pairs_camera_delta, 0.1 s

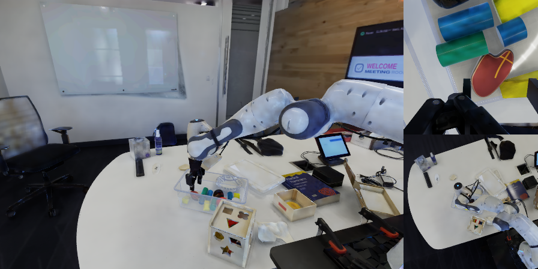R -29 261 998, -1 94 35, -54 29 -79, 61. Camera 664, 2 -94 -35

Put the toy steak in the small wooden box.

position x=-3 y=+24 z=+11 rotation rx=+1.1 ry=+0.0 rz=+0.0 grip=+1
